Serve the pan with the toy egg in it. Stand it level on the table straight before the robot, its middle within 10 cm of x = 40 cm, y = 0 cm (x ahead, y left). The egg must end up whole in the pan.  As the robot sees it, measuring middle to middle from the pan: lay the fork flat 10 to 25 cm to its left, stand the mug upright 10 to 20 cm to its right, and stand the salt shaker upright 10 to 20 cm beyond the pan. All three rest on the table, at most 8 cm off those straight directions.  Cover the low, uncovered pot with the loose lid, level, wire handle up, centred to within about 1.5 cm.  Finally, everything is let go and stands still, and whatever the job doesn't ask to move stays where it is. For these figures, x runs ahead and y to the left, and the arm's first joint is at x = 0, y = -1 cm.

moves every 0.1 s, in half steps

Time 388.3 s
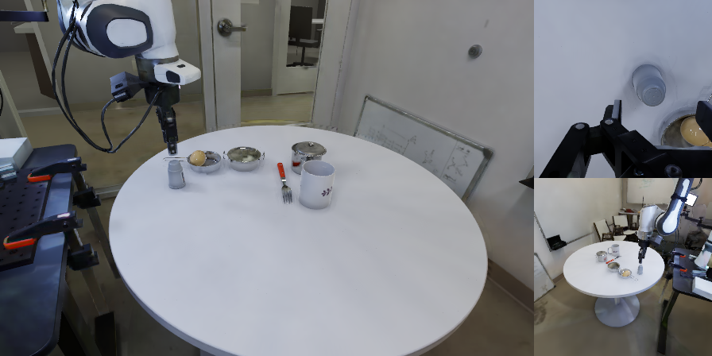C532 R445587418500600500458500591072e399429375

R501560502
R501574502
R506578500
R510562502
R512554505
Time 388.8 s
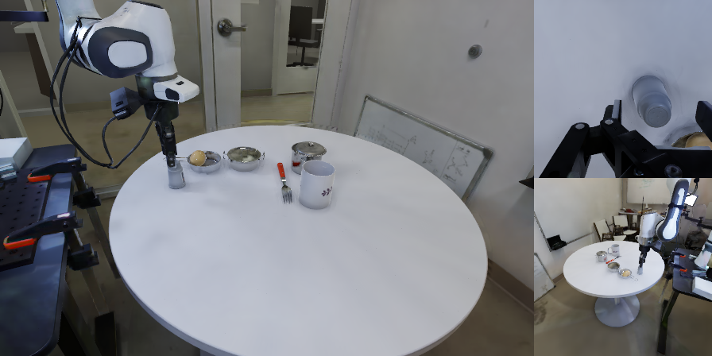C532 R443596417499600501457499590072e405434379

R514546507
R514542507
R514540507
R512536505
R511536506
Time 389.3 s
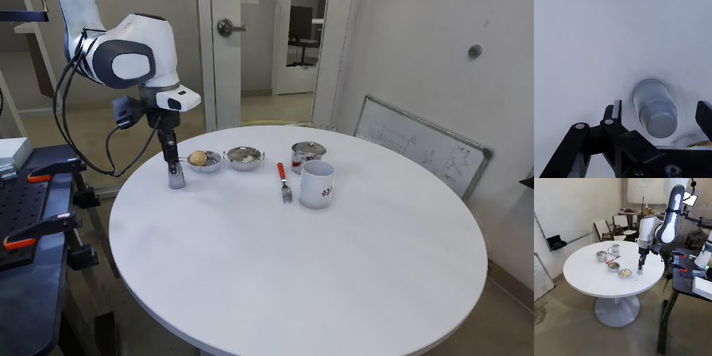C532 R444601417499600501457498590072e408437381

R511536506
R511536506
R512532505
R511526504
R511522504
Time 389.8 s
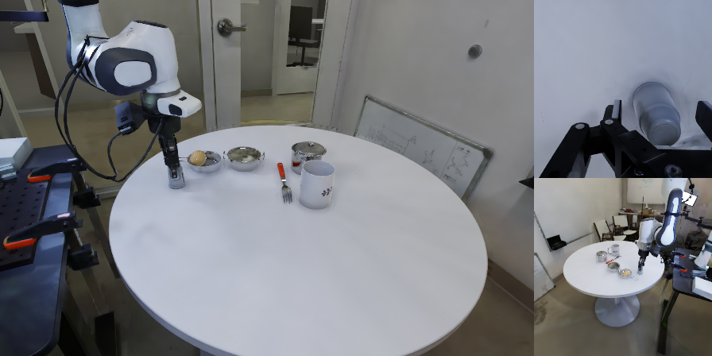C532 R444604418499600501457498590072e410440383

R511518504
R511516504
R511514504
R508514503
R505510503
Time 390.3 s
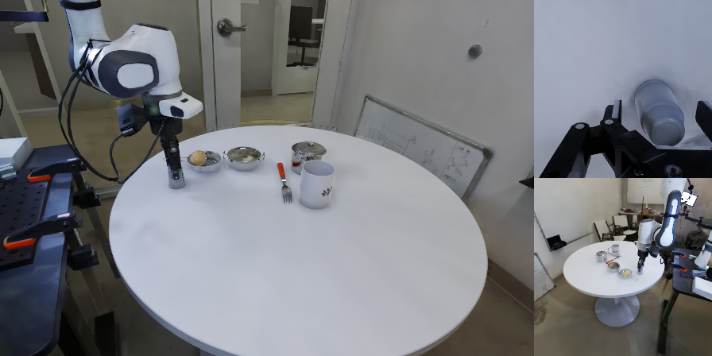C532 R445605418500600500458500591072e410441385

R503506503
hold
hold
hold
hold
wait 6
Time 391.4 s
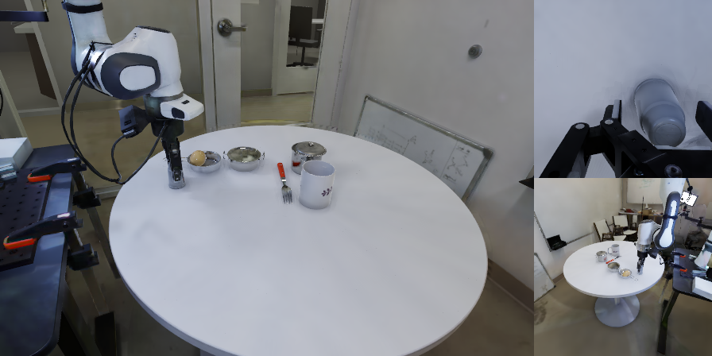C532 R445606418500600500459500591072e411442386

R499496498500500503460
R499496498500500503460
R499496498500500503460
R499496498500498503460
R497496500500498503460
